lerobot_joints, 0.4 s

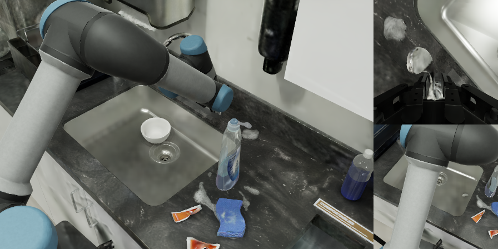R joints -175 -43 85 -151 -98 138, 758 169 63, 32 -12 -94, -67 68 -31, 21. Camera -64 -488 903, 54 52 -66, 70 -71 0
{"j1.pos": -174.7, "j2.pos": -42.7, "j3.pos": 85.5, "j4.pos": -151.0, "j5.pos": -98.4, "j6.pos": 138.0, "grip.pos": 25}

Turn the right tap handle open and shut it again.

{"j1.pos": -175.3, "j2.pos": -42.3, "j3.pos": 84.2, "j4.pos": -150.0, "j5.pos": -98.3, "j6.pos": 133.5, "grip.pos": 25}
